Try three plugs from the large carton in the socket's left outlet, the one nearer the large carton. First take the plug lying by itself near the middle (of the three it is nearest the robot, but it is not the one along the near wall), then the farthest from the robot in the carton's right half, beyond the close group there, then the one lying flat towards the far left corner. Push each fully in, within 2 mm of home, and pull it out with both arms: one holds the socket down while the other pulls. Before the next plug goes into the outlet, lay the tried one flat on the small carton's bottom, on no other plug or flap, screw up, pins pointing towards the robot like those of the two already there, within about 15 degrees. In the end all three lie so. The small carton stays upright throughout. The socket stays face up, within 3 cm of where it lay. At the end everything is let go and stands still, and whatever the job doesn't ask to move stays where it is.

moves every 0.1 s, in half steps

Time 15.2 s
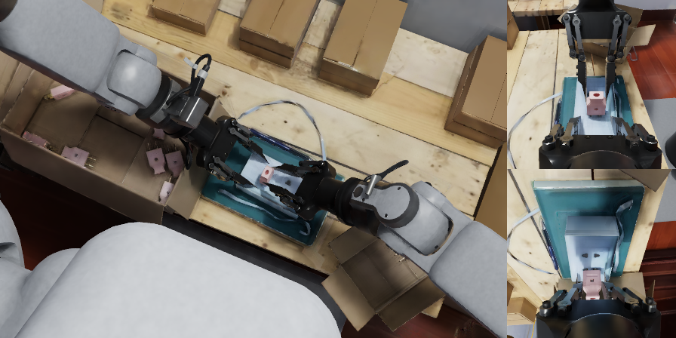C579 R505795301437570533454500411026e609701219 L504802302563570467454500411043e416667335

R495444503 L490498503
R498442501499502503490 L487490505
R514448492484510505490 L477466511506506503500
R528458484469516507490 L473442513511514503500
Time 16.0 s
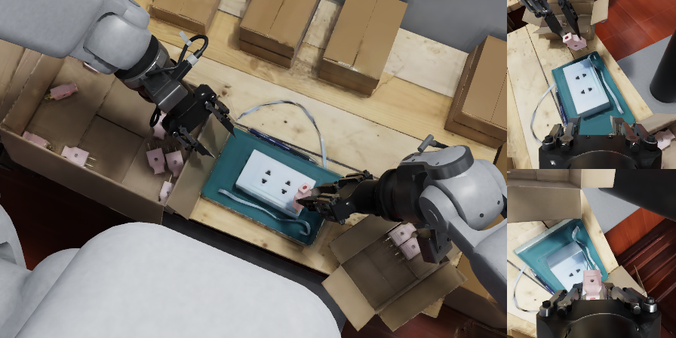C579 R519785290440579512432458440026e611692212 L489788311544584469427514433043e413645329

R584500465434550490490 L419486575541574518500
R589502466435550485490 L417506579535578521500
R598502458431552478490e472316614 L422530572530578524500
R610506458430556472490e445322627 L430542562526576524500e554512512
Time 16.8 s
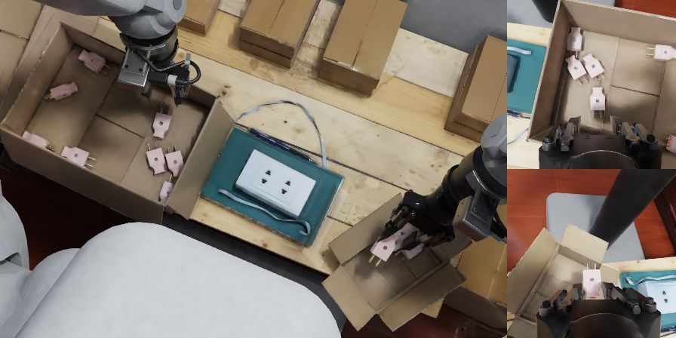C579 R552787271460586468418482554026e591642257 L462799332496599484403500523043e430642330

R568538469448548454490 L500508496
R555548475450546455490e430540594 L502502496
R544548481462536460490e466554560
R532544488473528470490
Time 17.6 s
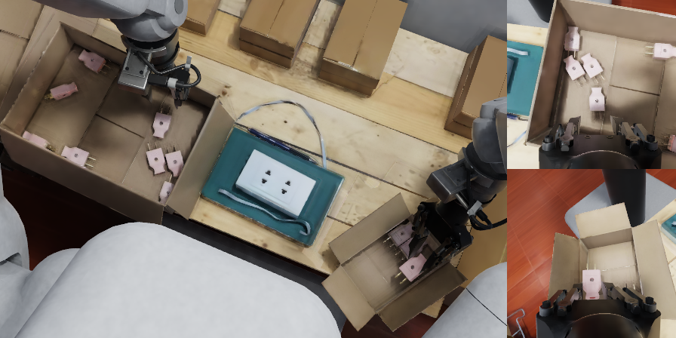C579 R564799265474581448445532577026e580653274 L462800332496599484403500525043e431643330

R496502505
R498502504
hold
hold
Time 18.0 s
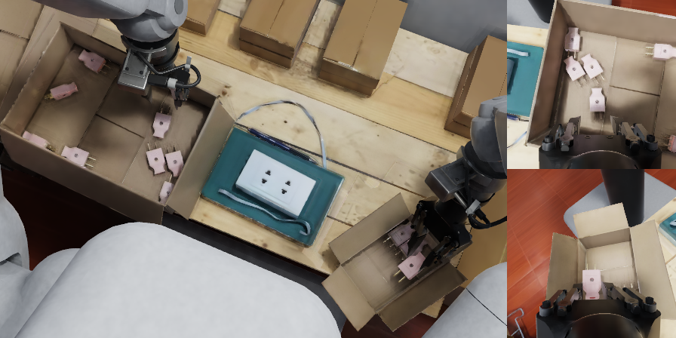C579 R564799266474581448445532577026e580653274 L462800332496599484403500525043e431643330

hold
hold
R498506497 L499506498
R497512495 L498512497
R492528491499500503490e536536479 L494530494498496501500
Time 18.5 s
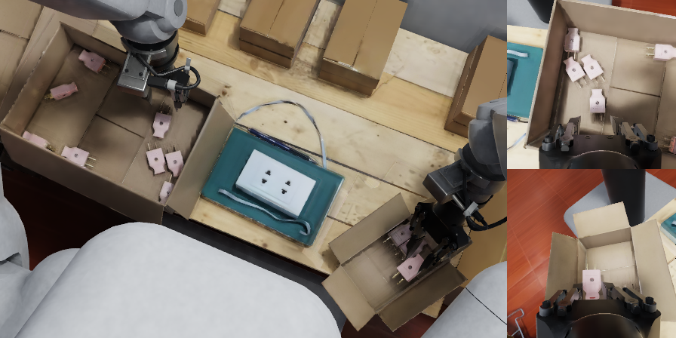C579 R563801265475581448445533577026e581655274 L462802331496599484403500525043e431645331

R490538487e545550474 L491542493
R490540487499502505490 L491546493
R489536490 L491544493501498502500
R496530493 L492538495
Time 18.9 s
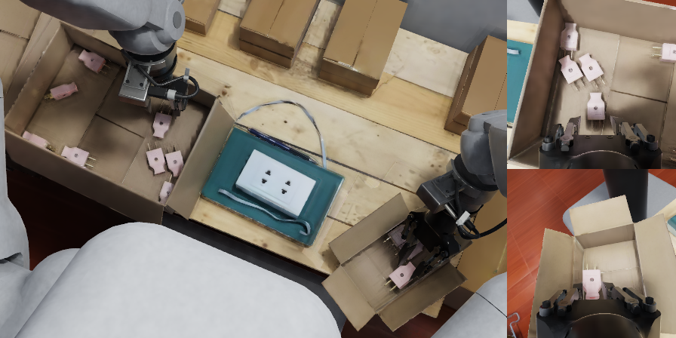C579 R561809262473580447444532577026e586663272 L460810330496598483403500523043e432651333

R497524495e522528482 L495532496e498530508
R499516498e526524478 L499522498e494522506
R499510498 L500514500
R501506502500500500514 L499508503500498500460
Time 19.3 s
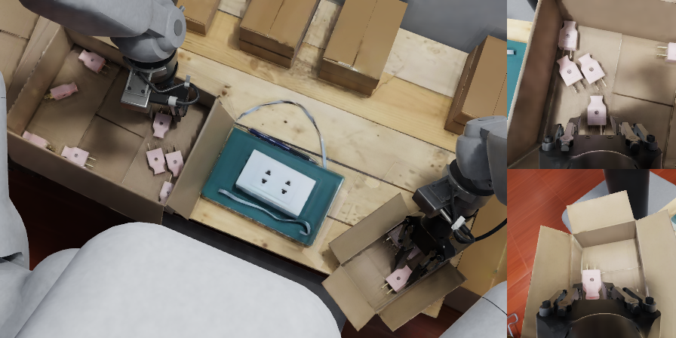C579 R561811261473580447444532577026e589667269 L460813329496598483403500523043e432654334

R501504502500500500505 L498506504500498500460
Re513506487 L497504502500500500467
Re513504487 L498502501500500500474
L498502501501500502474
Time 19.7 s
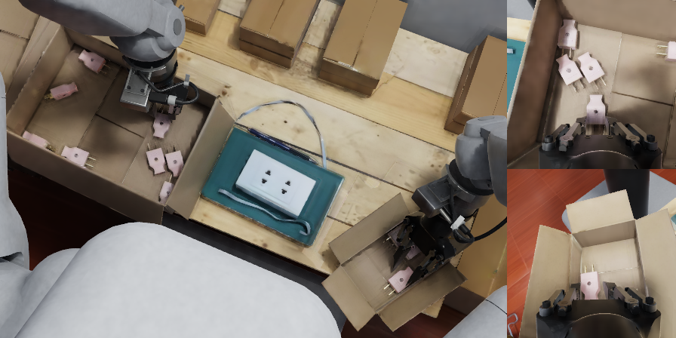C579 R561812261473580447444532577031e590668268 L460813329496598483403500523026e432655334

L498502501501500502474
hold
hold
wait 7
R502496503 L499492503
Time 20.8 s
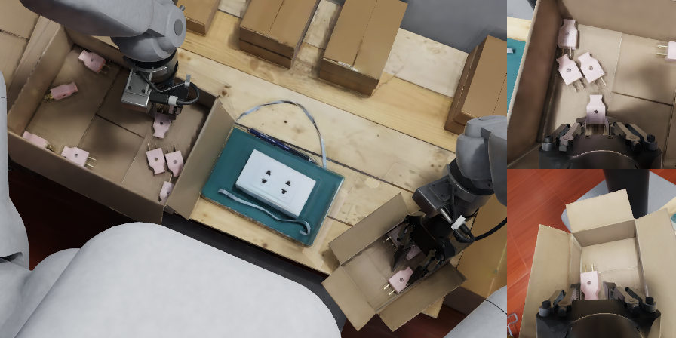C579 R561812262473580447444532577031e591668268 L460813329496598483403499523026e432655334

R503492505 L500482504
R505474513 L504456507502492499490
R507460519e520478474 L509436507502486499490
R497438530504506500500e527462459 L520424507507466496490
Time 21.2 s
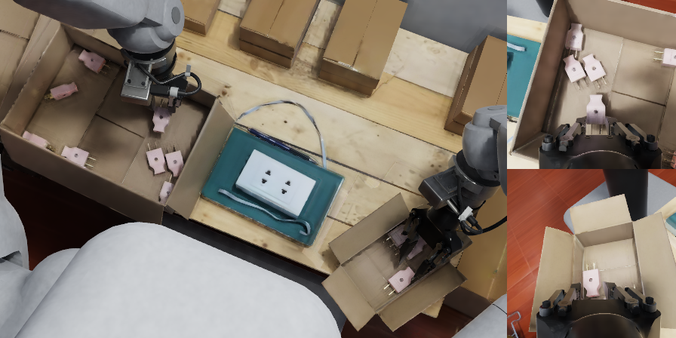C579 R562807264473580446444532576031e592665266 L461807330496599484402499517026e430649332

R481424539509510499500 L532420502510448494490
R454414552514518501512 L541422490509430492490
R434414557519524501511e521434441 L550426487510418489490e419466473
R414424562523530500508e525448436 L556438476508416486490e413490479
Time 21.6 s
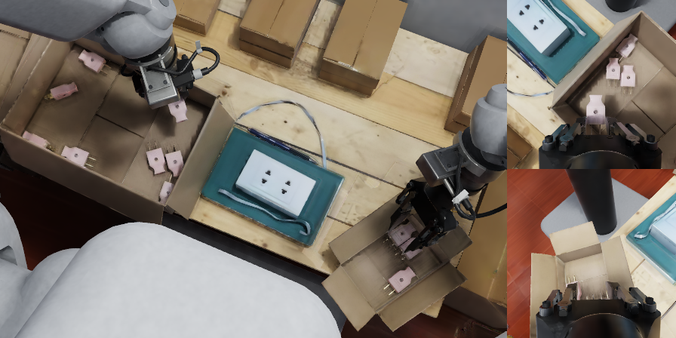C579 R553790276467586462459523588041e596652255 L469791330508600495409505460026e416640327

R400434566524532502500 L562446468503414482490
R391450571524532505500 L570460461499416479490
R389464575524534505500 L576472460498416478490
R389474575524534505500e513518487 L571482456497426479490
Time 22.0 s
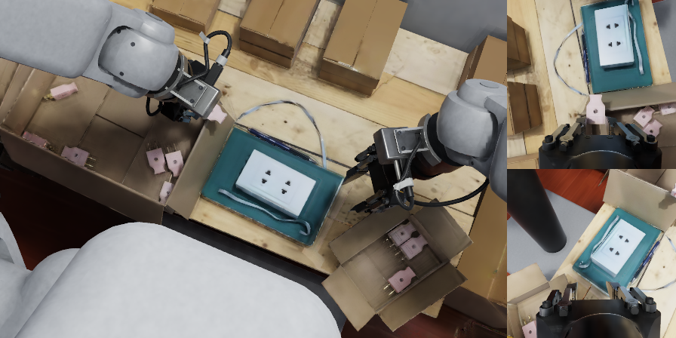C579 R535781291459590484480508598042e598647250 L481785326520598505446516417026e404645326

R386476574522532506500e515534494 L563486454495436480490
R381478574522532510500 L545488466495458484490e503526510
R383478573522532510500 L530492473496476489490e523492507
R395482562518528510500 L513494495500490496490
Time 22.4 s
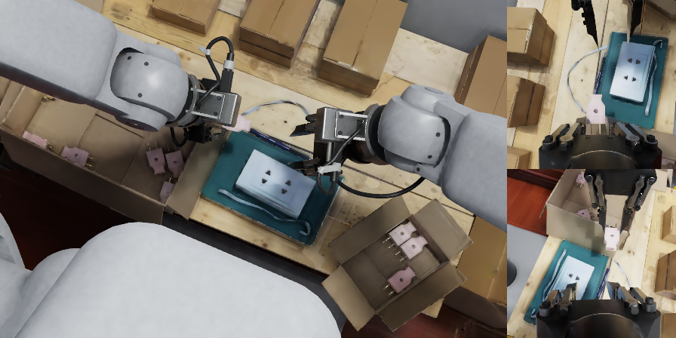C579 R514777309455588511506490599042e599653251 L491783320528595511479517404026e402652328

R404484554515524510500e497554527 L504496495
R435492536510516506500e501548518 L502496499e532466500
R453494518506510506500 L503496501e543456498
R478498506504504502500 L499496505
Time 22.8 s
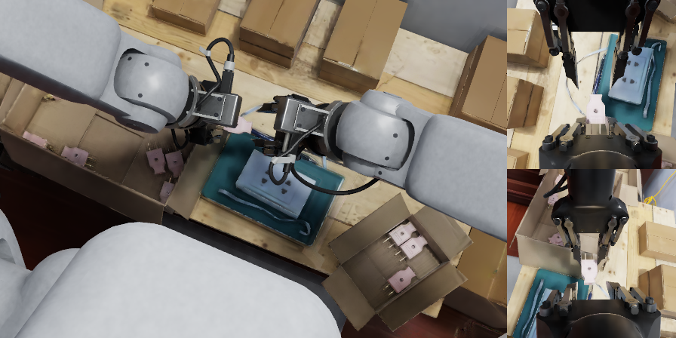C579 R500774318453584525520483596042e599661255 L491783319529595510480517403026e407647328

R490500499 L499498503
R496500498
hold
hold
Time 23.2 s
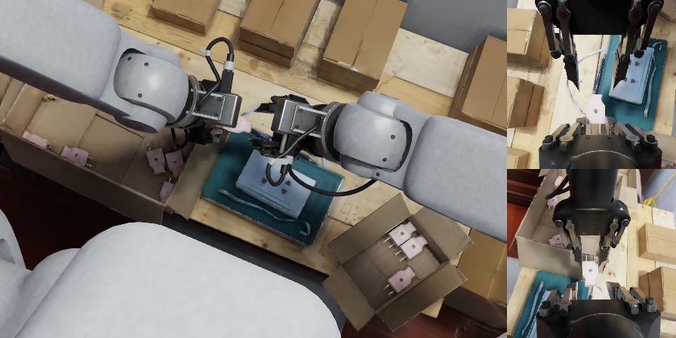C579 R499774318453584526520482596042e599662256 L491782320529595511480517403026e407647328

hold
hold
hold
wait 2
R496504500
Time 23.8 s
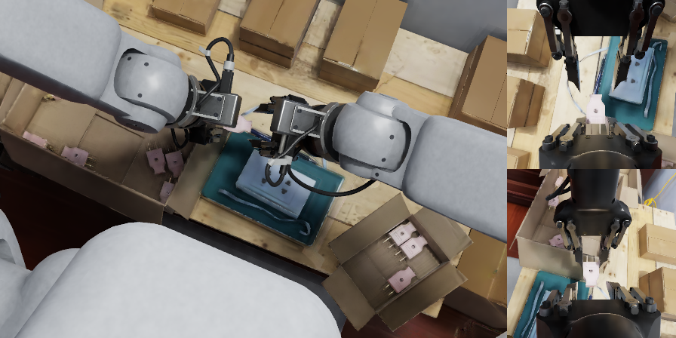C579 R499774318453584525520482596042e599661256 L491782320529595511480517403026e408646328

R492510502
R483520507498502501500
R479526512
R479528512
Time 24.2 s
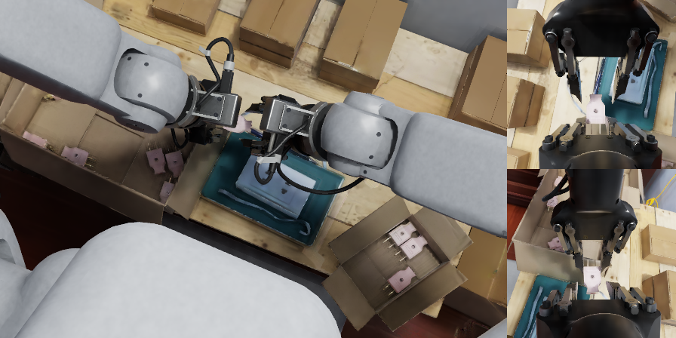C579 R495778319452584525521483596042e596664260 L491782320529595511480517403026e408646328

R484526512
R492518510
R496510505e488494514
R498504504500502500460e490488511
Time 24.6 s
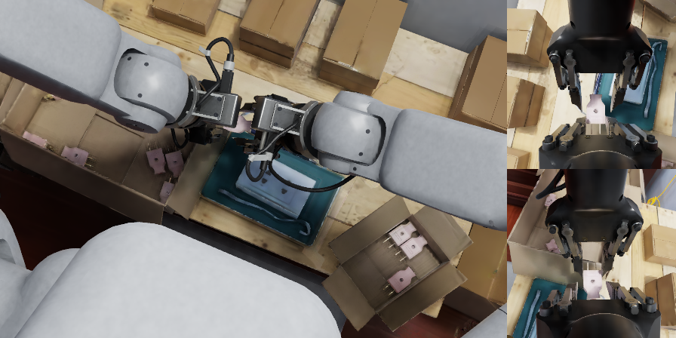C579 R493781320452584525521483596042e594666263 L491782320529595511480517403026e408646328

R502502503499500498460
R504502502500500500469
R503502501500500500474
R503502501500500500474
R503502501500500500474
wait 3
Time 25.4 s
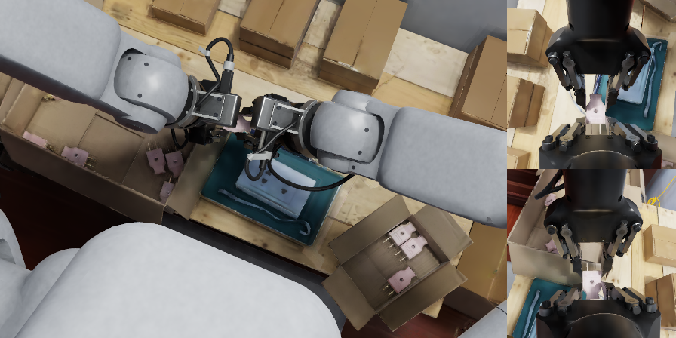C579 R493781320452584525521483596026e593665264 L491782320529595511480517403026e408646328

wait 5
L500500500500500500518
L500498500500500500518
L500498500500500500516e524478497
R496494500 L500500500500500500505e524478497
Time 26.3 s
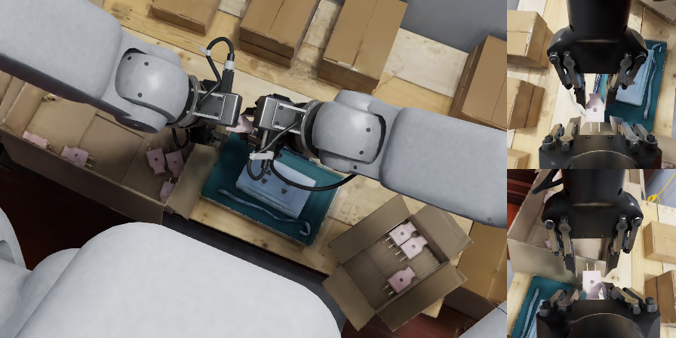C579 R494782320453585525521483596026e593665264 L491782319529595511480517403042e409644328

R499494498 L494498501
R502496496503498501490 L494494501
R508498490511484498490 L488484500e512460486
R515500486519472496490 L480478502e511448480
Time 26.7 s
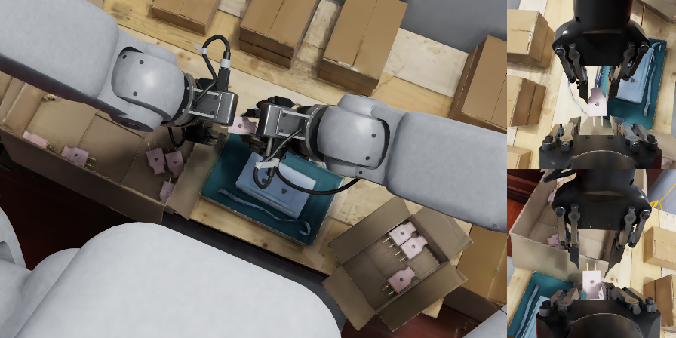C579 R495781319452584526513478597026e594664263 L490780320529595511480517404042e410641326

R518502483530456492490 L480480498499502498500
R515504477538442489490 L486486492496502498500
R511504475544434488490 L497500483493504492500e498488492
R511504480547432486490e508492486 L508510479491506489500e503500501
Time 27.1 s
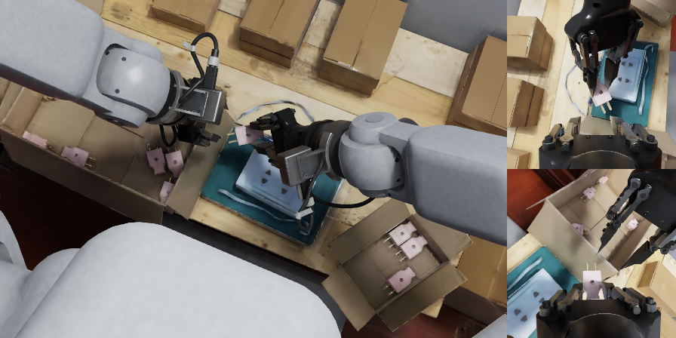C579 R498782316446580528470451581026e595659261 L489778318533594507477515404042e408637324

R510506478551434484490e510498485 L507524473489506490500
R508506479552436486490 L513528471488508488500
R508506474552434486490 L513530471488508488500
R509506481553436483490 L514528473488506488500
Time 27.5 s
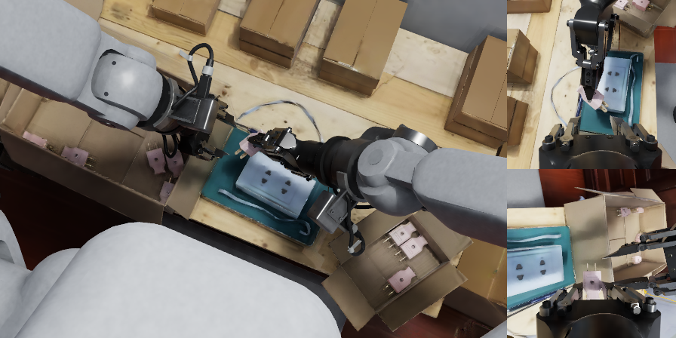C579 R499783312441574532437433540026e596658259 L492783312540591499473511404042e408642326

R508508479554438482490e504498495 L513528474488508488500
R508506479557438483490e505502492 L514530476488508488500
R510506478555442484490 L513530483488506488500
R510506478556442481490 L513528487488508488500
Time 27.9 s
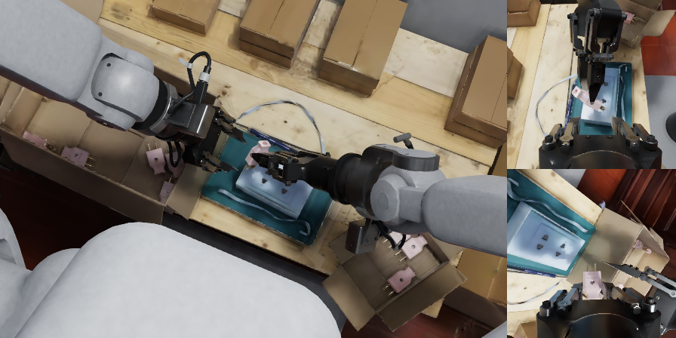C579 R501784308436569534424439479026e596658259 L495788307548587489467507406042e408649329

R509506481560442479490 L512528493488508488500
R509506481561444481490e495502508 L514528496488506488500
R512510481561448481490e503512501 L514528496490506487500
R513510483559452482490 L516526495490508487500e499544510
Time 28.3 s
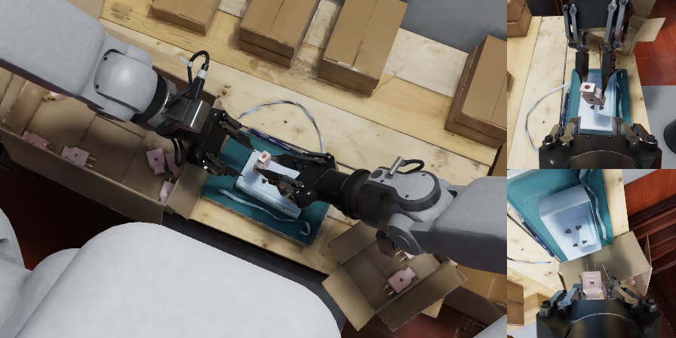C579 R503785303430562536440478423026e595658261 L499794305555580479461502408042e408657331

R510516485545462485490 L515526494490508487500e501546509
R507520489534472487490e521534481 L519526496489506486500
R506524494518484492490e534544466 L515524494490506487500
R504522502506496499490 L513522495492506491500
